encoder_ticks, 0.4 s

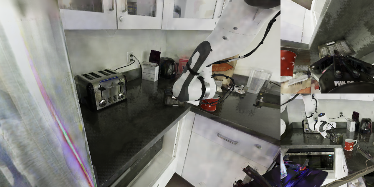R joints -8 39 -4 -119 3 194 25, 690 -151 69, 55 -15 -82, 57 79 23, 0. Camera 82 364 478, 82 -35 -45, -39 -92 1
1960,2490,2003,689,2078,4250,2331,0

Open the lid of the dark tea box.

1964,2433,1996,687,2075,4201,2324,0
